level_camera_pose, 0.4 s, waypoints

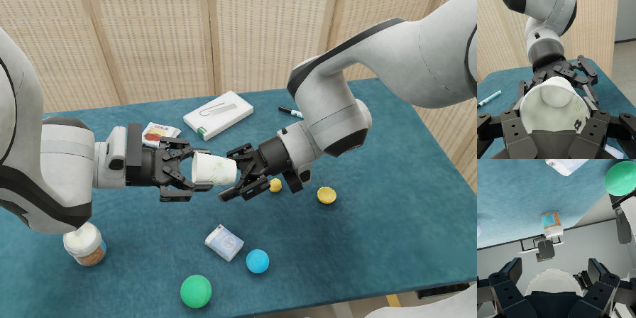R -41 614 453, -90 32 -30, 22 -25 -94, 80. L -66 576 459, 95 26 16, 12 15 -98, 64. Camera 771, 0 76 65, 100 0 0
R490653363410532470522475406080 L483644365595526516512515402064

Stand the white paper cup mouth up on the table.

R507658369422558474516478404080 L473644363587547514509513401064
